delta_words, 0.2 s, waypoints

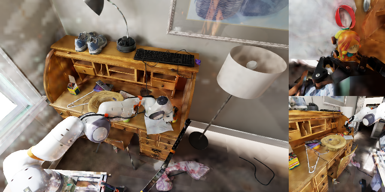R 238 970 615, 35 92 19, 67 -39 63, 83. Camera 1028, 0 75 66, 100 0 0

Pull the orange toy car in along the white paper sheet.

R right 2 down 1 away 2 tipnear 1 close 18
